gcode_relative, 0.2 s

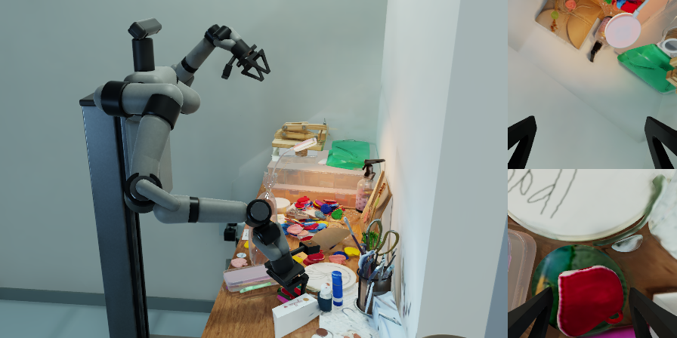R 440 -289 18, 29 21 -93, 60 -80 0, 63. L 314 259 501, 71 -10 -70, -29 86 -42, 89. Camera 452 -1473 794, -9 93 -34, 100 10 0

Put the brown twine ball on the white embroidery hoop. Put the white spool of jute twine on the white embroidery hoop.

T1 G91 G1 X4.8 Y4.9 Z10.0 A1.0 B-0.8 C-0.3 S64.2
T2 G91 G1 X23.5 Y8.4 Z-7.4 A-11.2 B5.3 C9.1 S89.3
